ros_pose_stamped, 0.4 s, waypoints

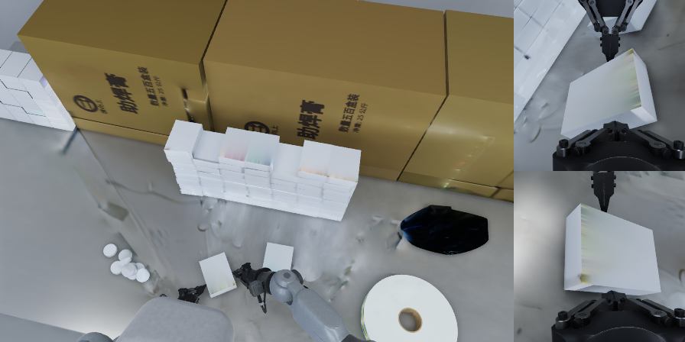R 416 28 31, 21 65 -73, 67 45 59, 2. L 344 120 33, 75 -35 -57, -66 -46 -59, 2. Camera 7 -169 1511, 50 12 -86, 22 -98 -1
right_pose: {position: {x: 0.4164, y: 0.0284, z: 0.0307}, orientation: {x: -0.376, y: -0.851, z: -0.365, w: 0.038}}
right_gripper: {position: 0.0018}
left_pose: {position: {x: 0.3435, y: 0.1200, z: 0.0329}, orientation: {x: -0.723, y: 0.512, z: -0.457, w: 0.083}}
left_gripper: {position: 0.0022}

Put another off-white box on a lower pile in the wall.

right_pose: {position: {x: 0.3982, y: 0.0482, z: 0.0298}, orientation: {x: -0.376, y: -0.851, z: -0.364, w: 0.040}}
right_gripper: {position: 0.0027}
left_pose: {position: {x: 0.3506, y: 0.1077, z: 0.0346}, orientation: {x: -0.721, y: 0.515, z: -0.456, w: 0.081}}
left_gripper: {position: 0.0024}
